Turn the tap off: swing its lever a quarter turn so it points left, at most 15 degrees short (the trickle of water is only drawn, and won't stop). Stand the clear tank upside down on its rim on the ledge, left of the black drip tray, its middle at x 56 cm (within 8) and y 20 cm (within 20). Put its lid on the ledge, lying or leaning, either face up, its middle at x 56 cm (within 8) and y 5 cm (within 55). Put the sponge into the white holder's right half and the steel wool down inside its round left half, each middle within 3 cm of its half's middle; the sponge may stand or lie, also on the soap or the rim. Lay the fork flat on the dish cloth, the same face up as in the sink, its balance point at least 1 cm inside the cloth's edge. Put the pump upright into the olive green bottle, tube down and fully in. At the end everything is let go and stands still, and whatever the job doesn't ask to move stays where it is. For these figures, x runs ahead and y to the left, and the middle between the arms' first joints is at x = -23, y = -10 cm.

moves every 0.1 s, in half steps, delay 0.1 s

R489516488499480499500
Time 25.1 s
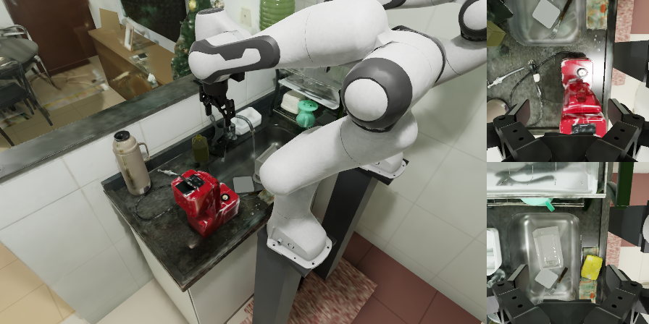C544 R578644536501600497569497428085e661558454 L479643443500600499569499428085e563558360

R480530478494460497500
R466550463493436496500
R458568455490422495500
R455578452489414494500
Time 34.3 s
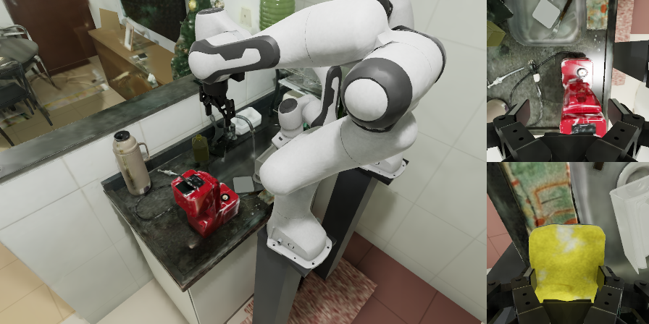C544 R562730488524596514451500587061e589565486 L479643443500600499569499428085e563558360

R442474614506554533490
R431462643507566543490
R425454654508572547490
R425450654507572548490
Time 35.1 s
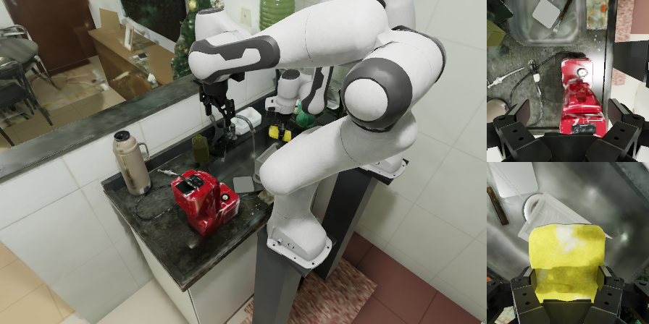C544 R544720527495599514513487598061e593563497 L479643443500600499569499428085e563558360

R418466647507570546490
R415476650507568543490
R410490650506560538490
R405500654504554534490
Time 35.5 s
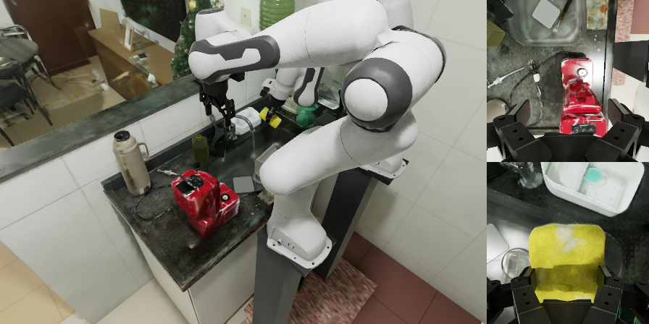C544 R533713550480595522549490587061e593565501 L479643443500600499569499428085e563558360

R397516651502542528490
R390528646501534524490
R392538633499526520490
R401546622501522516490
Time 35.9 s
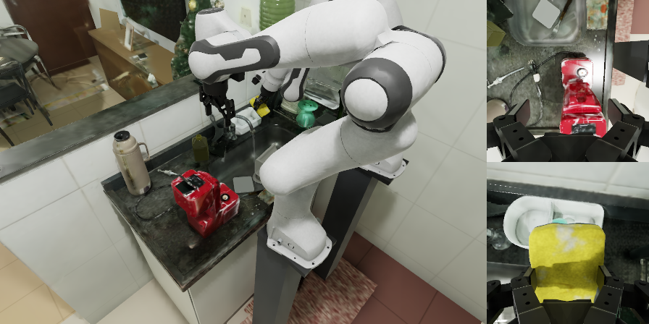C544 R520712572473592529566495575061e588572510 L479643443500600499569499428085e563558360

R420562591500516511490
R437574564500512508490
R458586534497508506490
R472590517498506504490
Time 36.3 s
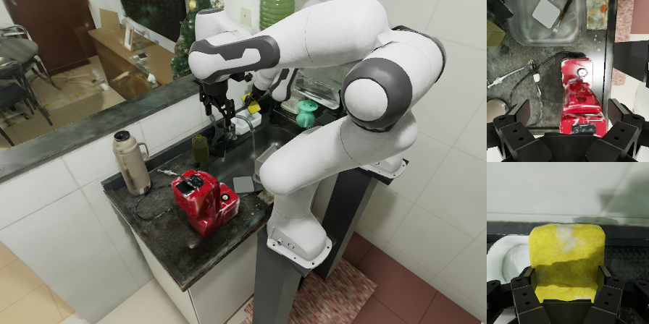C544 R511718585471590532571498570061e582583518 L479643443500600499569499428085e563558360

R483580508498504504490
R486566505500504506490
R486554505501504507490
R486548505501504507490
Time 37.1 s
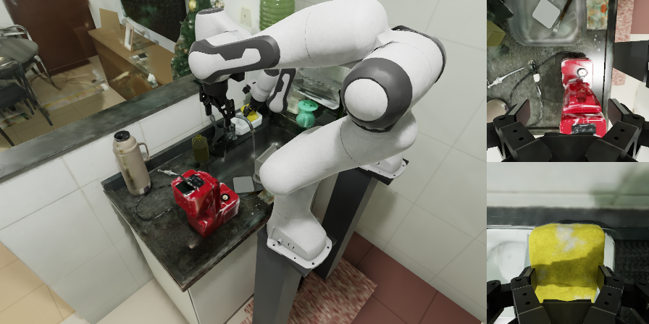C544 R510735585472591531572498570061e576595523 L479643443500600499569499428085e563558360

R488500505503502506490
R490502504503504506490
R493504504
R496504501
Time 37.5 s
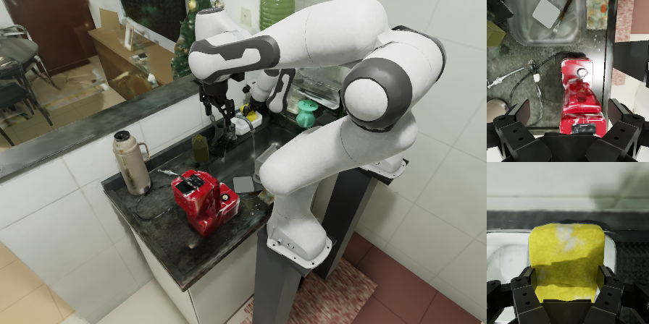C544 R509734586471590531572499569061e576596523 L479643443500600499569499428085e563558360

R499504501
hold
hold
hold
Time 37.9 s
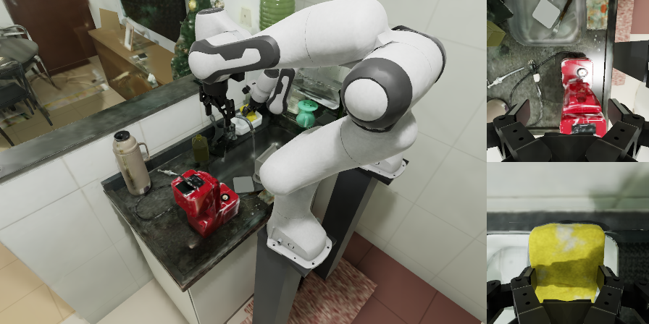C544 R508735586470590532573500568061e575597522 L479643443500600499569499428085e563558360

hold
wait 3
R501498499500498500515
R501498499500498500515
R501498499500498500515
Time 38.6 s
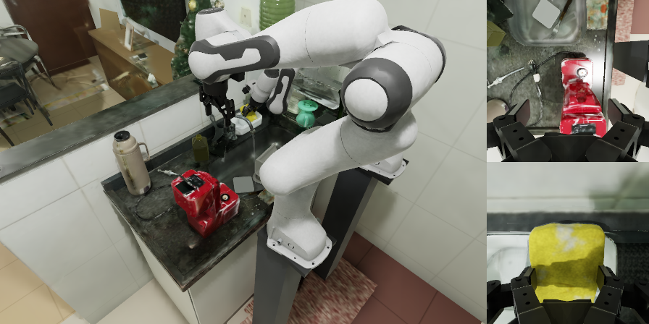C544 R509735586470590532573500568063e575597522 L479643443500600499569499428085e563558360

R501498499500498500510
R510464485497504500500
R521430472494510500500
R518422461483534502500
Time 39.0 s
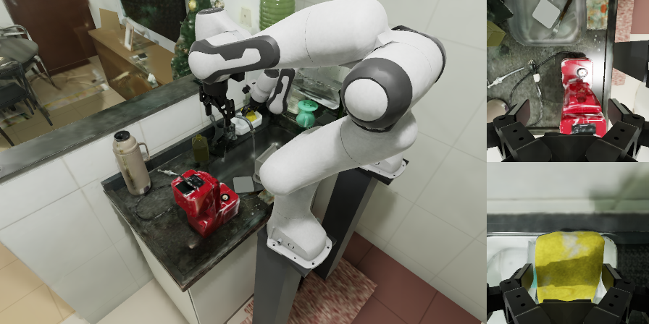C544 R508734586470590532574500568076e575596522 L479643443500600499569499428085e563558360

R514422451472556502500
R506440448463572502500
R499458446458580501500
R495474447456582503500
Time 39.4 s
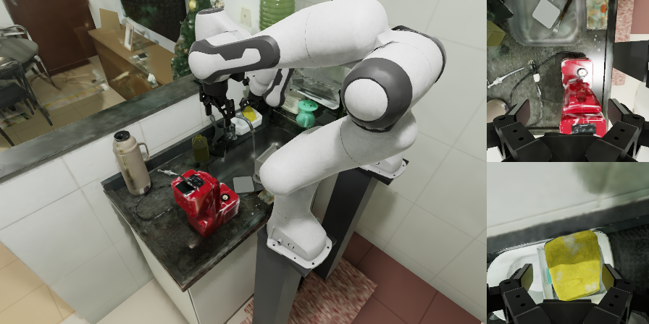C544 R508725583475592530588509546076e578588519 L479643443500600499569499428085e563558360

R490484452456584503500
R486488458456584503500
R482490463456584503500
R476490462456584506500
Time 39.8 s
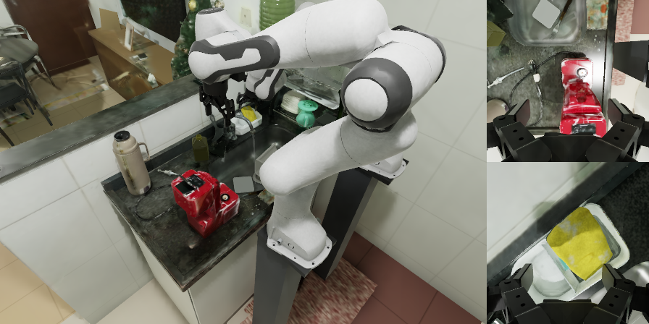C544 R506722578484597518599517498076e579584516 L479643443500600499569499428085e563558360

R473488462456584506500
R472490461456582506500
R472490461454582507500
R470492462454582507500
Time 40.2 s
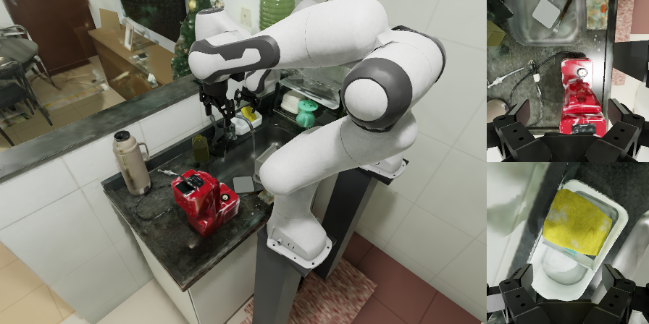C544 R503721575486599508590516459076e579584516 L479643443500600499569499428085e563558360

R470492462453584508500
R469494464453584508500
R466496463453582508500
R465496462453582508500
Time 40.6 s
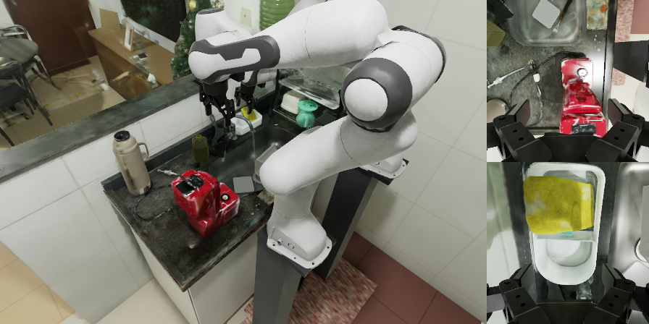C544 R500719572483598496564508423076e580584517 L479643443500600499569499428085e563558360

R462496462453582508500
R462494462453582508500
R462494462454580510500
R464492465457574510500
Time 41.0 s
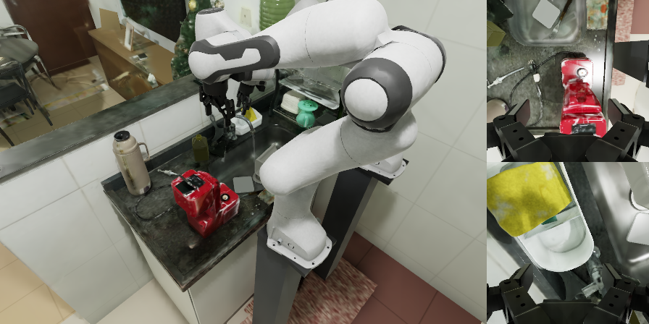C544 R496718568475596487526493404076e580585518 L479643443500600499569499428085e563558360

R467492465460566510500
R471492469467552509500
R474494472471542507500
R480496478479526506500
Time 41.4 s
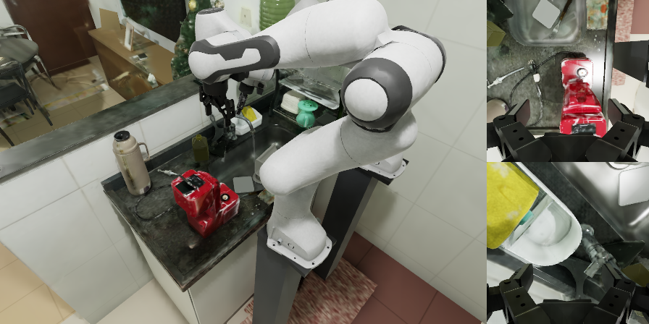C544 R493718566467593482494479402076e580585519 L479643443500600499569499428085e563558360

R484496480486516505500
R486496483488508505500
R486496483491504505500
R486496483491502505500
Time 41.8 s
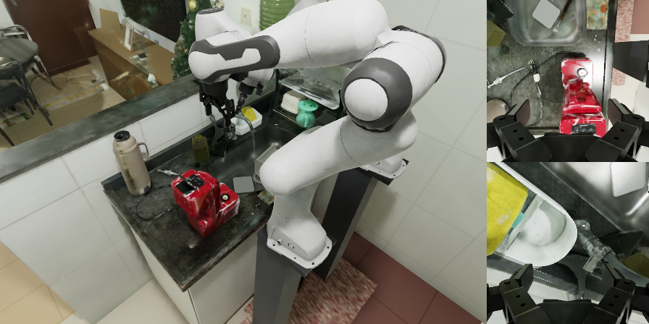C544 R493718565465592481487475404076e580585519 L479643443500600499569499428085e563558360

R488496484491502505500
R491498487493502504500
R493498493496500504500
R496500496
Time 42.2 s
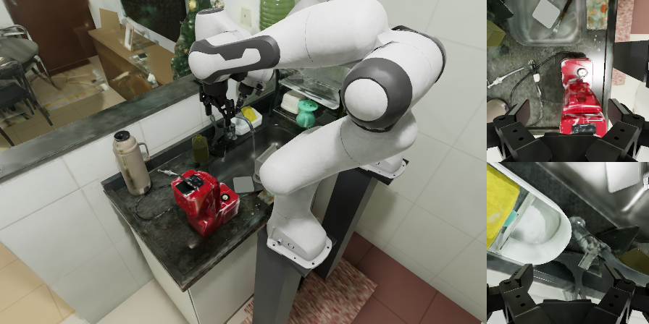C544 R491717564463591479485472405076e581585519 L479643443500600499569499428085e563558360

hold
hold
hold
hold
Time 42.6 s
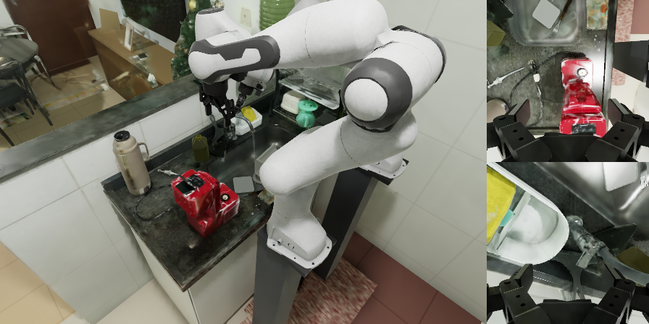C544 R491717563462590478485471405076e581586520 L479643443500600499569499428085e563558360

R500500500500498500460
R500500500500498500460
R500500500500500500460
R501500501500500500460
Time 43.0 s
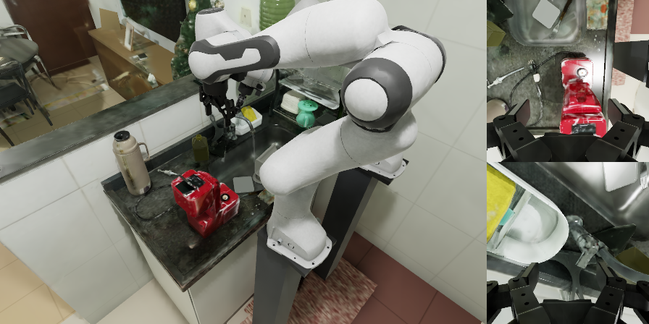C544 R491717563462590478486471405060e581586520 L479643443500600499569499428085e563558360

R501502501500500500460
R500502500500500500460
R493518496500500500462
R486534491500500500470
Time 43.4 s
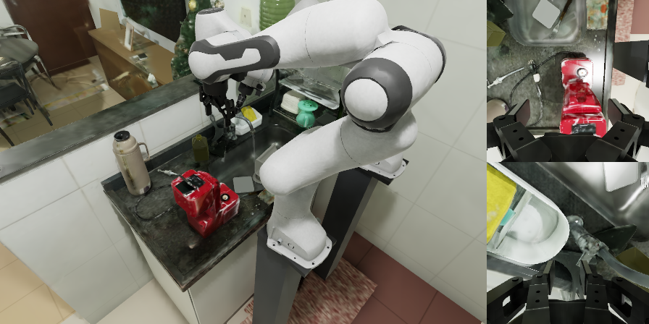C544 R491718563462590478487471405025e581586520 L479643443500600499569499428085e563558360

R478550488500500500479
R472560485501500499488
R465550489
R458538490
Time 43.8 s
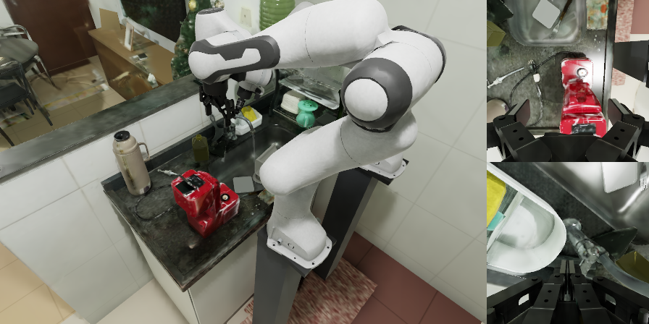C544 R489723561463590475487469406001e578590521 L479643443500600499569499428085e563558360

R455520490506502500500
R455510487506504500500
R458504484506504500499
R461506482504506499499
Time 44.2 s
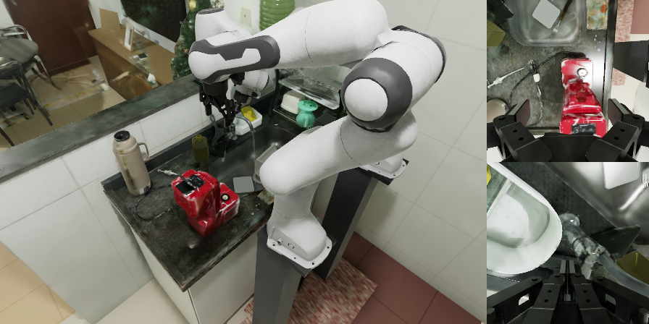C544 R484726559463589475489469406001e576594521 L479643443500600499569499428085e563558360

R465506478504506499499
R470508473504506499499
R477506469504506499499
R483506467503506497499
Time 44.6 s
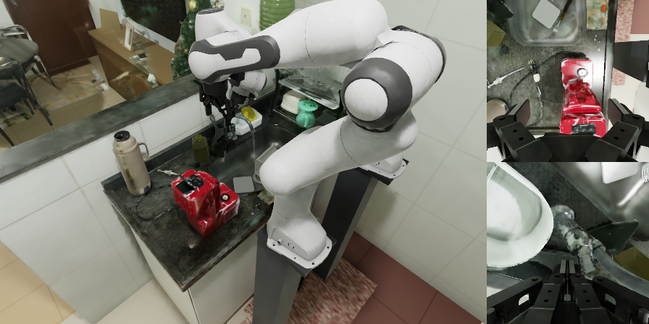C544 R481727556462589475490469405001e574595520 L479643443500600499569499428085e563558360

R488506473503508497499
R492504480503508497499
R496504487503508497499
R500504492504506496499
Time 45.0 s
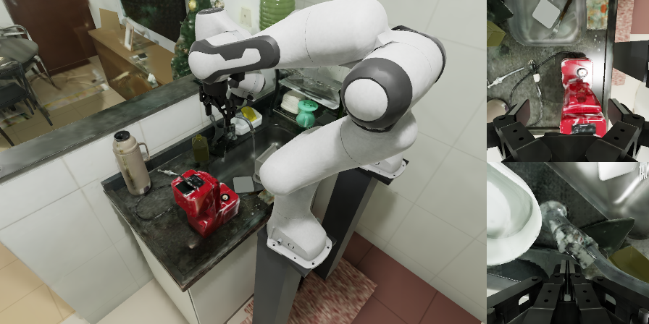C544 R479727554462589475490469405001e574595519 L479643443500600499569499428085e563558360

R502504493504506496499
R502504493504506496499
R504502496
R506500497
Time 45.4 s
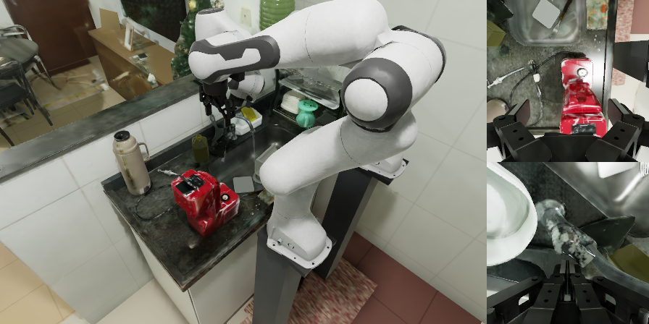C544 R478727553462590477487470405001e573595518 L479643443500600499569499428085e563558360

R507500502
R508498503
R508498506
R508498506
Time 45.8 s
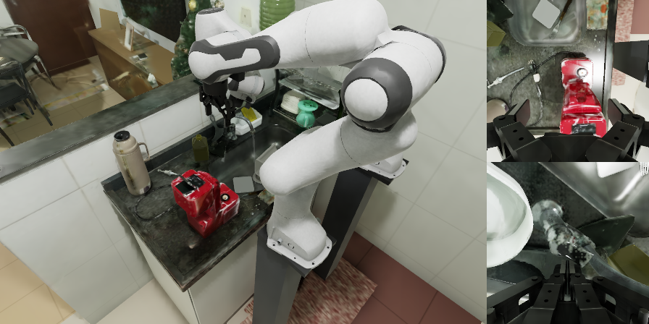C544 R478728552462590478486471405001e573595517 L479643443500600499569499428085e563558360

R508498506
R508498506
R508498506
R506498503
R499494496
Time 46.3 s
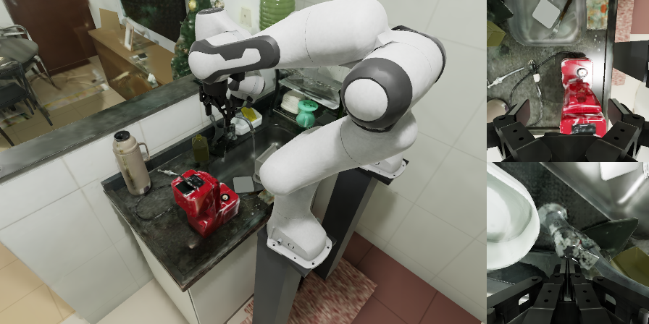C544 R480728553463590479486472405001e573595517 L479643443500600499569499428085e563558360

R493492490
R492492491
R492494491
R495498491
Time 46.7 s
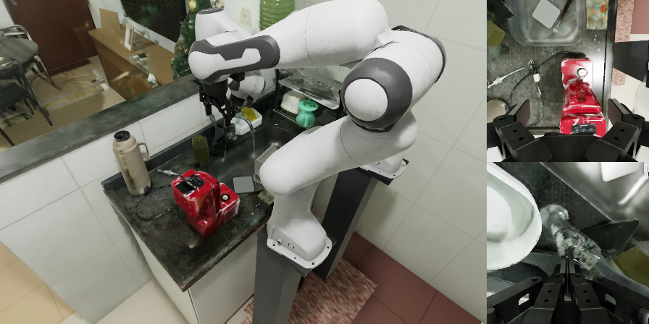C544 R480727553463591479486472405001e573595517 L479643443500600499569499428085e563558360

R497500494
hold
hold
hold
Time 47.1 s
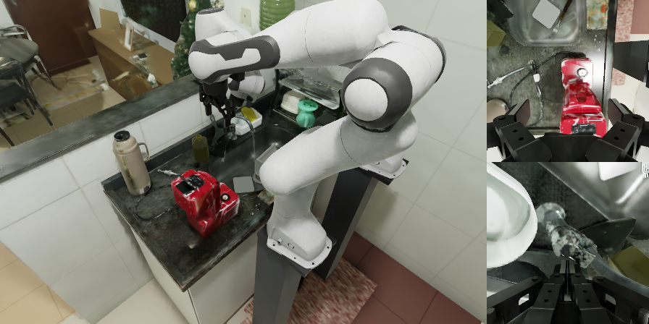C544 R479727553463590479486472405001e573594517 L479643443500600499569499428085e563558360

R507486510 L515532519501506499460
R515470522 L531562536502512496460
R536434530 L549602561503520494460
R557402535 L562630576503524492460
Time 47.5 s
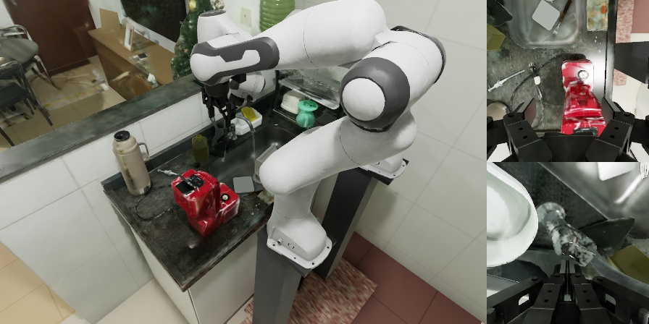C544 R480725553463590478486471405001e574593517 L481646446500600500567500426067e562558361

R585376530501494499499 L566646583503526492465
R608362522506488497499 L566652583503528492474
R630364505509478495499 L565652584502528490483
R645372491514468492499 L564650583502528490493
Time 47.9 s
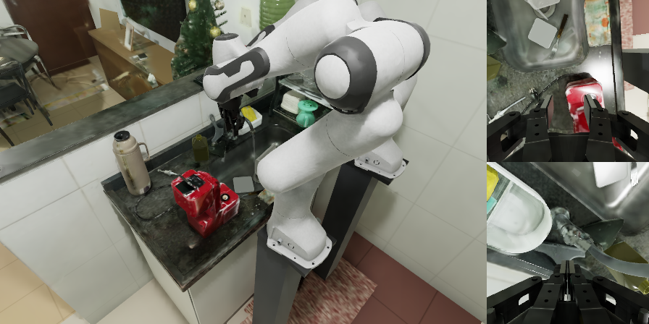C544 R489710559464590477488471405001e583581516 L491665457502600502558500418031e553553368

R654382477517460492499 L562652584502528490500
R658388470519456491499 L561654583502526490500
R658392467519454491499 L557660578500526492500
R658392467522452491499 L553666574500524492500
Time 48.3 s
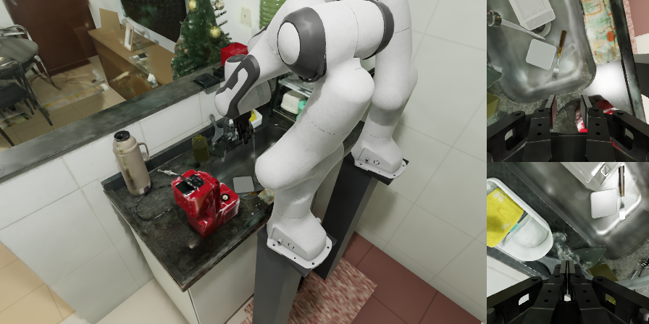C544 R509693557473594478503478402001e597565508 L501685469506600503546500411028e540550386

R655392470520452492499 L547672571500522492500
R654390469521452494499 L541678568500520492500
R651390471520452495499 L535684561499518493500
R651390471520450495499 L531690553500516494500
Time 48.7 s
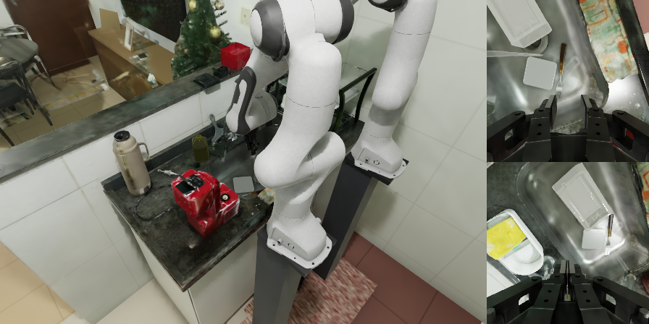C544 R531678553485597482524486404001e615554496 L509707476509600504536500407028e529554411

R648388471520450495499 L525696548500512494500
R647388473520450495499 L523700542500510494500
R642390474520452495499 L518700537500508494500
R640392474520452498499 L516700535502508493500
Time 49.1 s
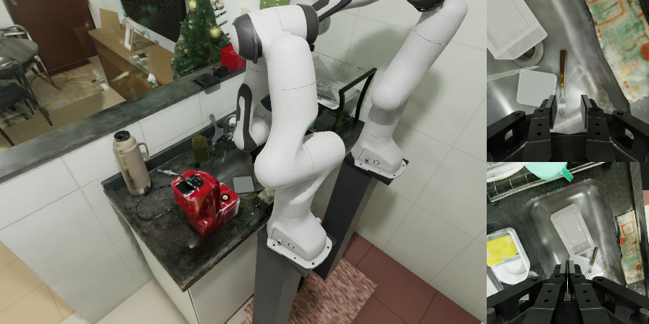C544 R553663549495599488545492411001e635550482 L514731481511599502530499405028e518570436

R625402476518456499499 L514684533503508494500
R613410477516458499499 L514668530504506496500
R587430482513466502499 L510634529504506496500
R564444487510470502499 L509608527504506496500
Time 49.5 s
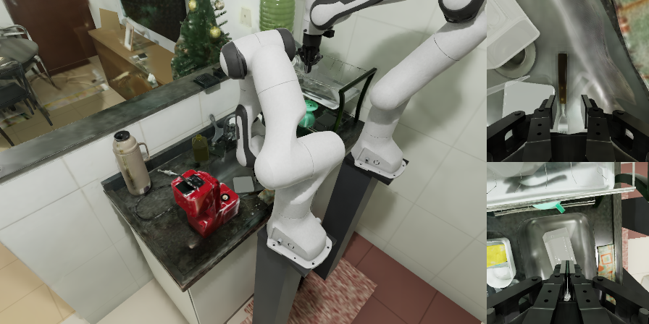C544 R573649546501600496561496421001e653553467 L517754483512599501527498404028e510590451

R537466493507478504499 L503570524506504497500
R516482499503484506499 L499542520
R503490503501488504499 L498524515
R498494507500490506499 L497514511
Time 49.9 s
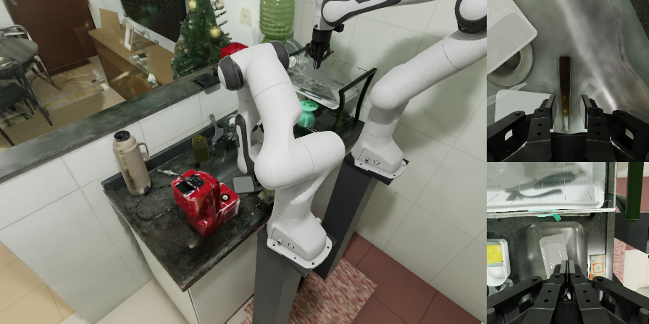C544 R579644543502600500567498425001e660556460 L518764485513599501526498403028e508600456

R497494508500492506499 L498512510
R494492508500492506499 L500512508
R494492508500494506499 L500512506
R493492507 L500510503
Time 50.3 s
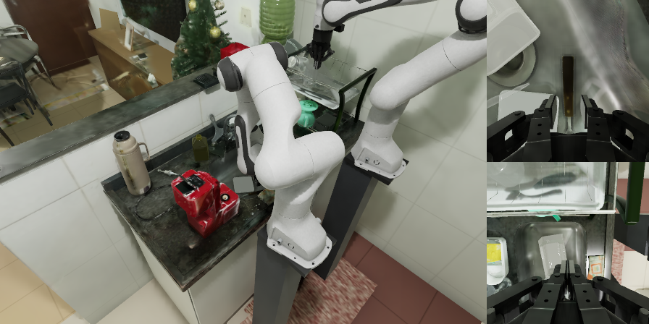C544 R580644544502600499568498427001e661556459 L518764486513599503525499403028e507601456

R491494505 L501508501
R490494504 L501504501
R490498501
R492498500
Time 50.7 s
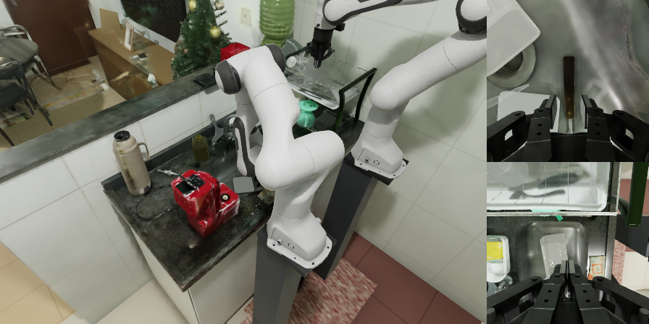C544 R580643545500600500570500428001e661556459 L518766486514599503525500403028e506603456

R493500498 L500496500
R494502497 L499496499
R494502497 L499496499
R494502497 L499496499
R496502498 L499496499
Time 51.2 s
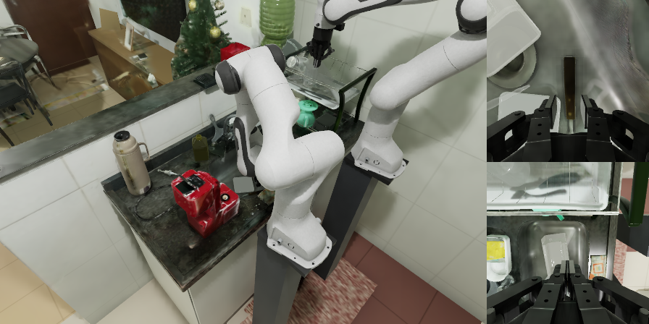C544 R579643545500600500569500428001e661556459 L518766486514599504525500403028e506603456

R496502498 L499496499
L499496499
L499496499
L499496499
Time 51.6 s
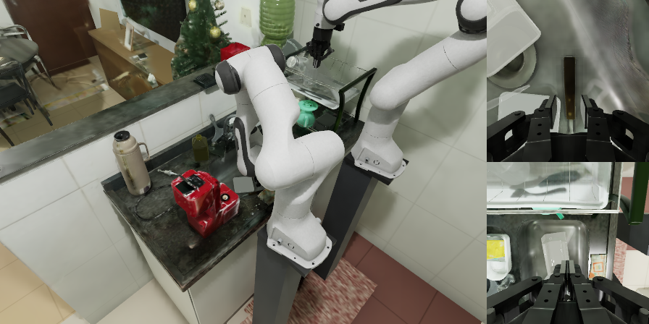C544 R579643544499600500570500428001e661556459 L518766486514599504525500403028e506603456

L499496499
L499496499
L499496499
L499496499
hold
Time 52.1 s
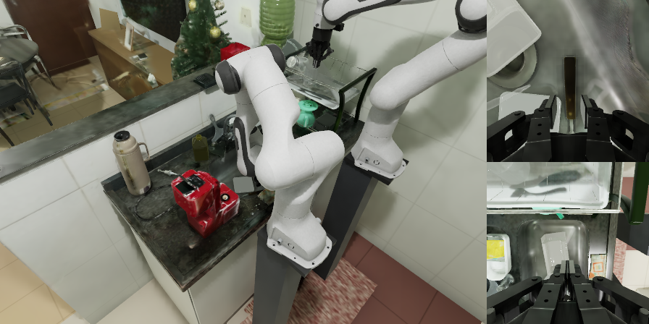C544 R579644544500600500570500428001e661556460 L518766487514599504525500403028e506603456

L504526496
L506556495
L509574495497498500500
L510588499
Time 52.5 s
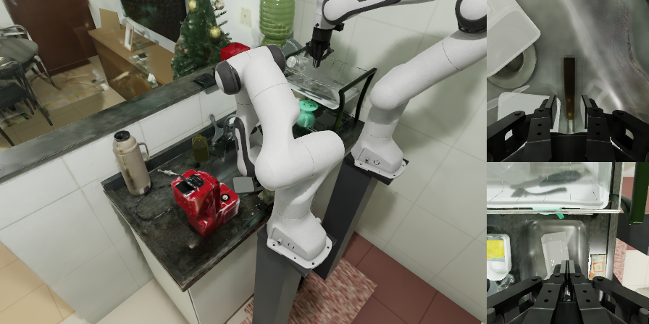C544 R579644545500600500570500428001e661556460 L518767486514599503525499403028e506604457

L507588504
L505580509
L504572510
L502566511
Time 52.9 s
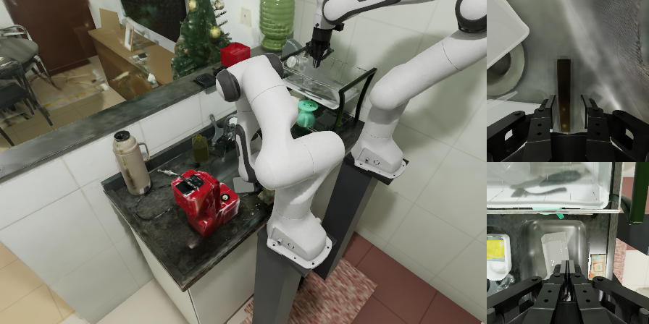C544 R579644545500600500570500428001e661556460 L520775485515599502525498403028e505612459

L500552511
L500542511
L500532508
L498526507
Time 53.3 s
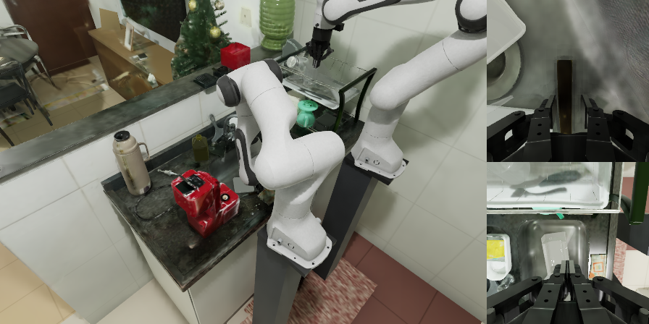C544 R579644545500600500570500428001e661556460 L520780485515599502525498403028e505617460

L498522507
L500522506
L498520504
L500516503
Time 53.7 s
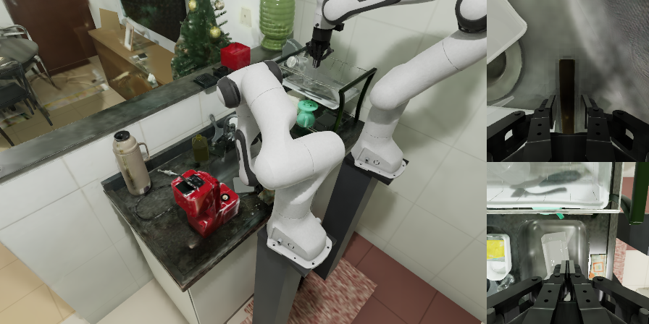C544 R579644545500600500570500428001e661556460 L520781486514599502525499403028e505618460

L501510501
hold
hold
L500494500
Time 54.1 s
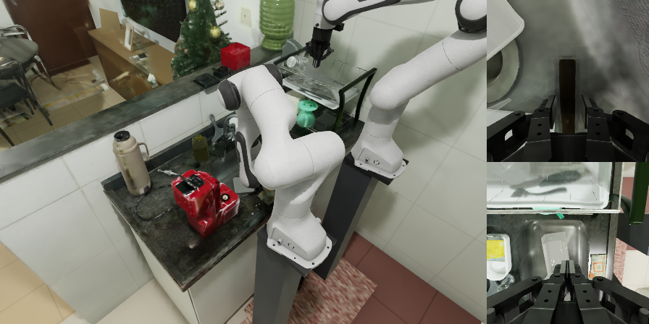C544 R579644545500600500570500428001e661556460 L520784486514599503525499403028e506621461

L500494500
L500494500
L500494500
L500494500
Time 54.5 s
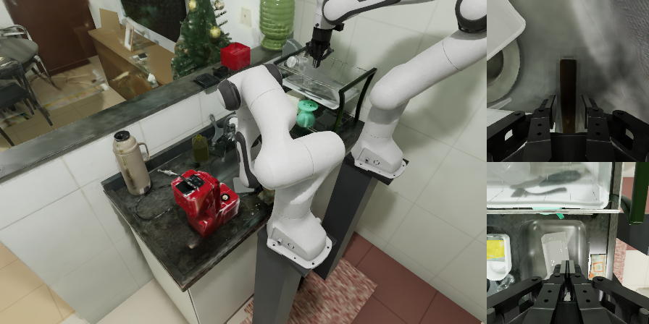C544 R579644545500600500570500428001e661556460 L520784486514599503526499403028e506621461

L500494500
L500494500
L500494500
L500494500500500500472
L500494497500500500472
L502496496500500500475
L502496496500500500483
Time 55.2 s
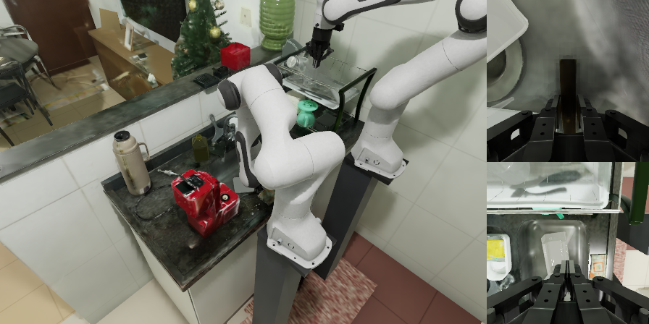C544 R579644545500600500569500428001e661556460 L519783487513599503526500403017e506620461

L503496494500500500483
L502496496500500500483
L500462497
L499430501
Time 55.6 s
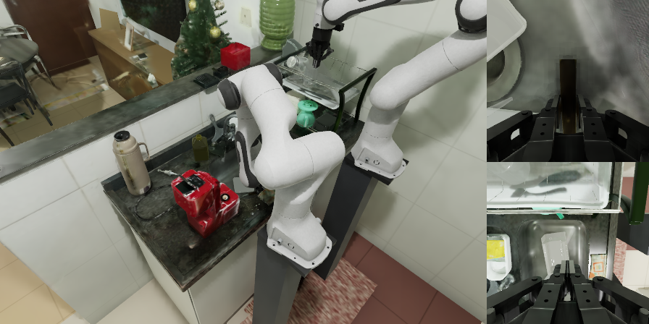C544 R579644545500600500569500428001e661556460 L520783486514599503526499403017e506619461

L497402506
L494386508
L498396504
L501412499
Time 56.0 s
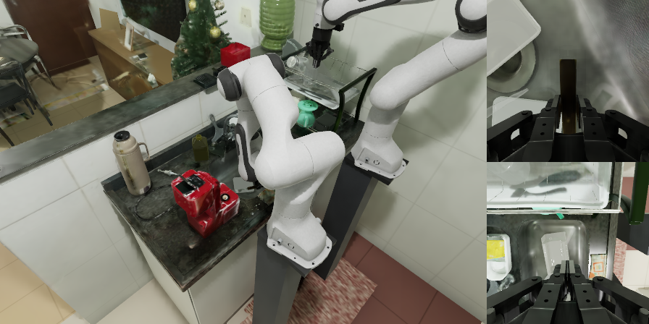C544 R579644545500600500569500428001e661556460 L518772488512599505526502403017e507610459

L504444493496500496490
L507470490496500496490
L509490492496500496490
L510500493496498496490
